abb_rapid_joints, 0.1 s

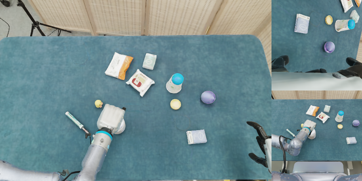R joints 2 -66 2 -89 -93 93 1, 310 -382 215, 46 40 -79, 79 23 57, 102, tips -19 75 129, -32 165 125, -32 79 85, -47 75 75, -63 69 70. L joints -53 -106 -27 -101 18 74 87, 392 60 71, 0 0 -100, 88 -48 0, 84, tips 5 79 129, 21 150 138, 27 74 102, 42 71 88, 56 65 74. Camera 219 -23 846, 37 1 -93, 1 -100 0
T_ROB_R: MoveAbsJ [1.9,-66.5,1.7,-89.2,-93.0,93.4,1.1], vmax, fine, tool0;
T_ROB_R: g_MoveTo 102.0;
T_ROB_R: Set_thumb [-19.1,75.0,128.9];
T_ROB_R: Set_index [-31.9,164.5,125.2];
T_ROB_R: Set_middle [-32.2,78.5,85.4];
T_ROB_R: Set_ring [-47.1,75.4,74.5];
T_ROB_R: Set_little [-63.2,69.2,70.3];
T_ROB_L: MoveAbsJ [-53.0,-106.0,-27.4,-101.2,18.1,74.3,86.5], vmax, fine, tool0;
T_ROB_L: g_MoveTo 84.1;
T_ROB_L: Set_thumb [4.8,78.8,128.6];
T_ROB_L: Set_index [20.6,150.4,137.8];
T_ROB_L: Set_middle [27.2,73.6,101.6];
T_ROB_L: Set_ring [42.0,71.4,87.9];
T_ROB_L: Set_little [56.3,64.8,74.1];

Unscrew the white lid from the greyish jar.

T_ROB_L: MoveAbsJ [-52.4,-106.7,-26.7,-100.1,19.1,73.6,85.9], vmax, fine, tool0;
T_ROB_L: g_MoveTo 47.3;
T_ROB_L: Set_thumb [3.9,84.4,124.9];
T_ROB_L: Set_index [20.5,143.4,138.9];
